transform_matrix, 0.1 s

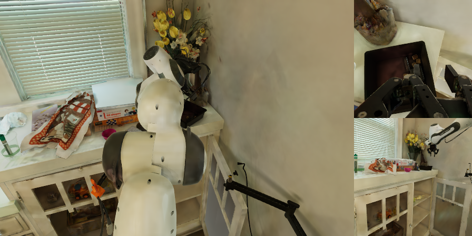R 608 -588 184, 10 -64 -76, -99 -4 -10, 41. Camera -123 -2 718, 67 -46 -58, -57 -82 0
matrix: -0.038 -0.994 0.103 0.608 -0.770 -0.037 -0.637 -0.588 0.637 -0.104 -0.764 0.184; gripper: 0.041

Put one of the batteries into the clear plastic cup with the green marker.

matrix: 0.077 -0.990 0.120 0.633 -0.873 -0.126 -0.471 -0.566 0.481 -0.069 -0.874 0.154; gripper: 0.040
